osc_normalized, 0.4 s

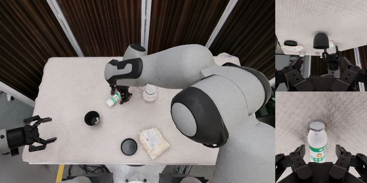R 456 103 29, -32 34 -88, -74 -68 1, 67. L 262 364 136, 37 -80 -47, 91 42 0, 85. Camera 110 -4 879, 41 0 -91, 0 -100 1

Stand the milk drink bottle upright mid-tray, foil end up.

[-0.003, 0.001, -0.003, -0.006, 0.001, -0.003, 0.86, 0.000, 0.000, 0.000, 0.000, 0.000, 0.000, -1.00]
